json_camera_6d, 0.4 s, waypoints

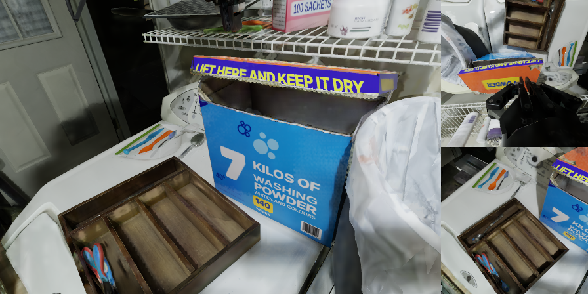R 18 -195 394, 19 77 60, -73 -30 61, 13. Camera 433, -9 -82 -56
{"arm": {"position": [0.018, -0.195, 0.394], "rotation": [-0.656, 0.555, -0.511, -0.731, -0.302, 0.611], "gripper": 0.013}}

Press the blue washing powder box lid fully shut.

{"arm": {"position": [0.040, -0.195, 0.396], "rotation": [-0.633, 0.562, -0.532, -0.758, -0.311, 0.574], "gripper": 0.013}}
